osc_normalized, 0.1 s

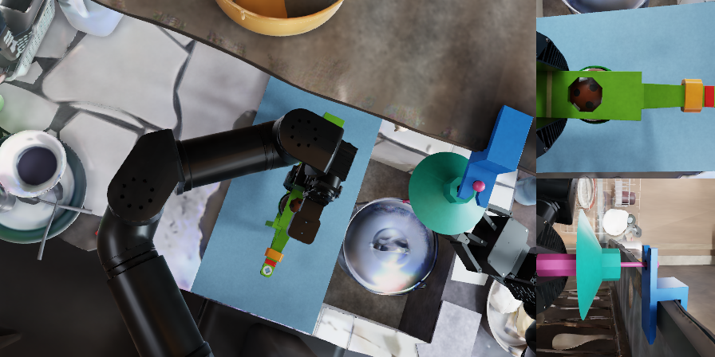R 382 24 735, 25 93 25, 97 -25 -1, 22. L 390 150 353, -4 1 -100, 7 100 1, 45. Camera 217 299 1380, 16 -7 -98, 33 -94 12

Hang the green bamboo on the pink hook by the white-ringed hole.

[0.000, 0.000, 0.000, 0.000, 0.000, 0.000, 1.00, 0.000, 0.000, 0.000, 0.000, 0.000, 0.000, 1.00]
